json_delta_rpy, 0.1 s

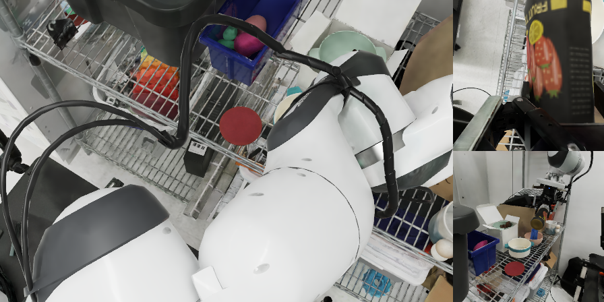R 628 -217 202, 11 25 -96, 95 27 18, 67. Camera 183 -235 1110, 31 21 -93, 56 -83 0

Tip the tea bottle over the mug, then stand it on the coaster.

{"arm": {"position": {"x": -1.4, "y": 10.0, "z": 0.6}, "rotation": {"roll": -2.0, "pitch": 0.1, "yaw": 0.5}, "grip": 0.31}}
